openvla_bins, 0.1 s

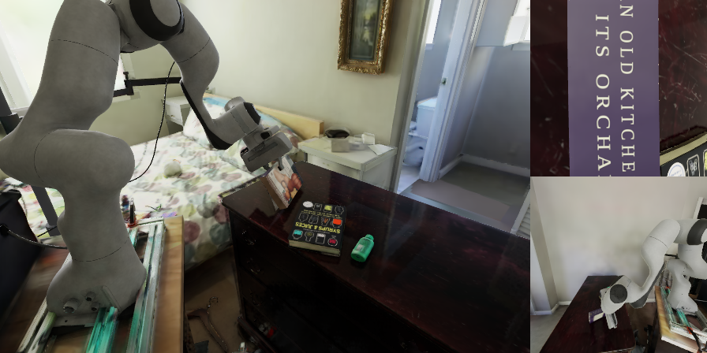R 42 -26 1015, 55 82 14, 71 -37 -60, 26. Camera 557, -5 -89 -46

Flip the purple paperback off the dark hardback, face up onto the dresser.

128 127 128 128 129 128 131
